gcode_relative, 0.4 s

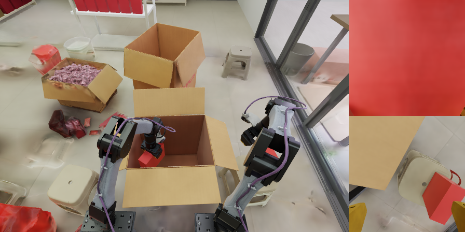R 347 -407 126, 16 12 -98, 55 -83 -2, 92. L 352 97 -66, -8 3 -100, -52 -85 1, 57. Camera -104 -51 815, 64 2 -77, 2 -100 -1

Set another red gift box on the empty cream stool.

T1 G91 G1 X0.0 Y0.0 Z0.0 A0.0 B0.0 C0.0 S93.0
T2 G91 G1 X1.3 Y-0.7 Z48.0 A0.0 B-0.1 C0.0 S51.6
